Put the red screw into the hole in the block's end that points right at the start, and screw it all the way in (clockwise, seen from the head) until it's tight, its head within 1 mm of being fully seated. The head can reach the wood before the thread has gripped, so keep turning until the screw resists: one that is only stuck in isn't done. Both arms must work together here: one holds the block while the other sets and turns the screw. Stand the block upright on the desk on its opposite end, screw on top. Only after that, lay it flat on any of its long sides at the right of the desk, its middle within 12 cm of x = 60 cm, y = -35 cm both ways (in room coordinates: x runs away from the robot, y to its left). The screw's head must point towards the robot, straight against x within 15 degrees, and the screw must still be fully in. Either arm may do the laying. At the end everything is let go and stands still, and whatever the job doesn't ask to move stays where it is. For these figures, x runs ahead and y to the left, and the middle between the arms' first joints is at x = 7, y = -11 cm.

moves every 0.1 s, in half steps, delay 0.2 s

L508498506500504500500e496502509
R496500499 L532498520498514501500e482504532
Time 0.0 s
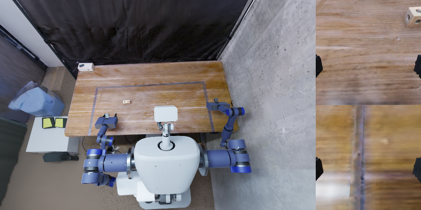C567 R615780372498581559600500503083e635795287 L400780347497560580600500504082e392796227

R495500497 L562492537499526504500e466506565
R496500499 L582484548498536509500e452502596
L593480551497544513500e438494623
L592478549495550520500e429478642
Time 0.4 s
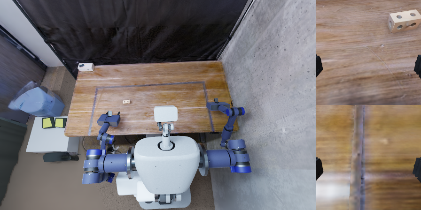C567 R615780372498581559600500503083e635795287 L411777354509560579599503486082e386796240

L580480542493552529500e425460651
L560482537491550536500e421440652
L531486531488544539500e422420646
L502486524487538543500e424406631
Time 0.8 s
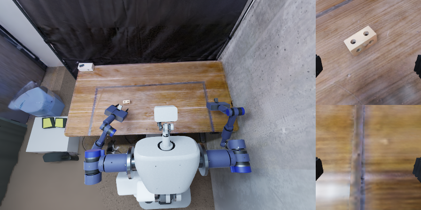C567 R615780372498581559600500503083e635795287 L429773362525568569584520450082e372788269

L478486517485532544500e431398610
L458482514484524540500e437396590
L447480510485516535500e446402567
L448478506487510528500e457416547
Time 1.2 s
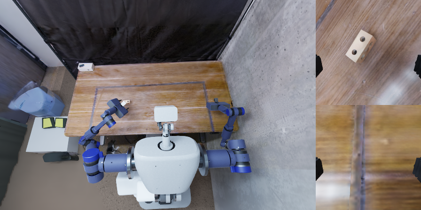C567 R615780372498581559600500503083e635795287 L427770366517582555560536428082e358770292

L455482504489506520500e469436529
L471490502492502510500e481464514
L487498499e493486504
L498504499
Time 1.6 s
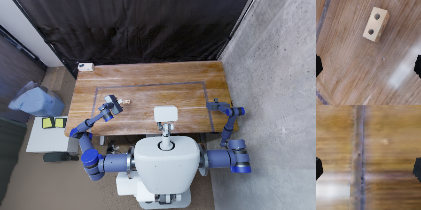C567 R615780372498581559600500503083e635795287 L418766367507587549550539423082e351756301

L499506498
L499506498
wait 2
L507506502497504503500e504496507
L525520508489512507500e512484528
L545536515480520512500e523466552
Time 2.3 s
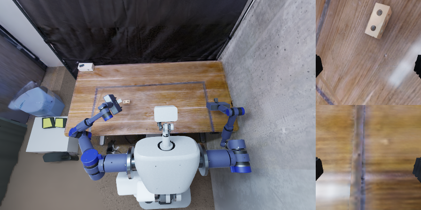C567 R615780372498581559600500503083e635795287 L418768367506588547549539422082e351753303

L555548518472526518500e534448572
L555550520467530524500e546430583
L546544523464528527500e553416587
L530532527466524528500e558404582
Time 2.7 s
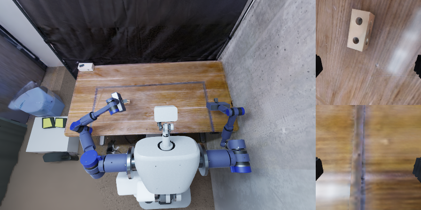C567 R615780372498581559600500503083e635795287 L428778370500596527528526408082e357743315

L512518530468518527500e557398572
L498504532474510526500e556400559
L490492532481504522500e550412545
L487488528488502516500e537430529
